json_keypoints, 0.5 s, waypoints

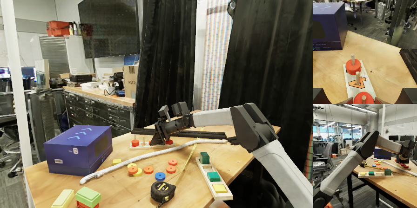R 640 -21 24, 77 52 -36, 56 -83 0, 40. Camera 67 476 393, 72 -66 -23, -68 -73 -2
{"arm": {"points": [547.4, -83.9, 67.4, 623.0, 3.7, 23.6, 656.8, -46.2, 23.6]}}

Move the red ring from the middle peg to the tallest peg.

{"arm": {"points": [538.3, -82.0, 111.5, 623.0, -3.4, 73.3, 645.4, -36.7, 75.7]}}
